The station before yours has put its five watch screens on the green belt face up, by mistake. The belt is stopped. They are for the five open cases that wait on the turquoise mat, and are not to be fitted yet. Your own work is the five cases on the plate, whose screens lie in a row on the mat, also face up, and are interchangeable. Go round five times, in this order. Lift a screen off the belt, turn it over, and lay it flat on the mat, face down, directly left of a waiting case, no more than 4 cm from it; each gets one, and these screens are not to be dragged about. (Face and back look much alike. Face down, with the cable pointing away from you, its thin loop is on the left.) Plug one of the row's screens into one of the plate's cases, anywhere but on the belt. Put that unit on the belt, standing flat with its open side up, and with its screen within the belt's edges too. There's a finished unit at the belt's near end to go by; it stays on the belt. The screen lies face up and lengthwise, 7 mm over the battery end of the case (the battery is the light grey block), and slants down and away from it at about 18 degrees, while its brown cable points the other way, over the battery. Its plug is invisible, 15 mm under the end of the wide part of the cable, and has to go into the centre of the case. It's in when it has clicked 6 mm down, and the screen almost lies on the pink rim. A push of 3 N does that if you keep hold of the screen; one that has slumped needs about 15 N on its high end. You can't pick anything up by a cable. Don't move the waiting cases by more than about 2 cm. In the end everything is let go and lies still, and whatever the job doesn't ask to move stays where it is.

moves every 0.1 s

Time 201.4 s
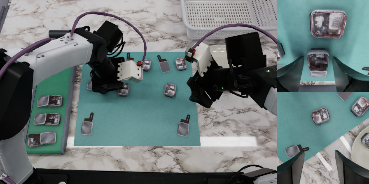C566 R541652318448578535557501582059 L473676331525597499501498400052

L500499501500500500473
L500499501501500500480
L500499502501500500491
L500499502501500500491
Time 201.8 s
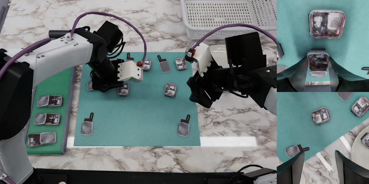C566 R541652318448578535557501582059 L473676331525597498501498400038

L500499502501500500491
L500490502
L500481502
L499463502501500501490
L499448503
L481445501501500502490
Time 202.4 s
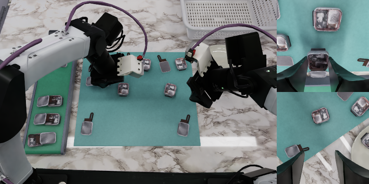C566 R541652318448578535557501582059 L474666332525597500501499400038

L461450496
L445470492498499504490
L438487493497499505490
L441499494497501504490
